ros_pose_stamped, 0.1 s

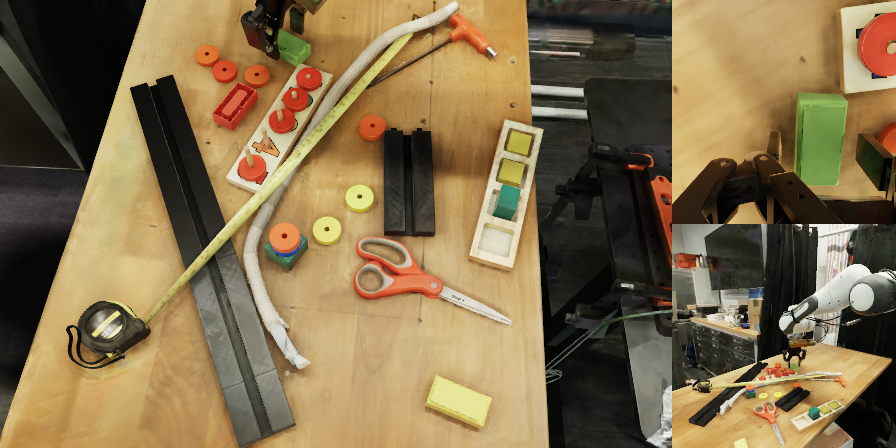R 709 -167 22, 1 0 -100, 48 88 1, 53. Camera 574 450 685, 5 -44 -90, -100 -8 -1
pose: {position: {x: 0.7090, y: -0.1673, z: 0.0220}, orientation: {x: 0.248, y: 0.969, z: 0.002, w: 0.003}}
gripper: {position: 0.0532}

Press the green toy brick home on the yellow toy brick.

pose: {position: {x: 0.7070, y: -0.1659, z: 0.0214}, orientation: {x: 0.249, y: 0.969, z: 0.002, w: -0.001}}
gripper: {position: 0.0536}
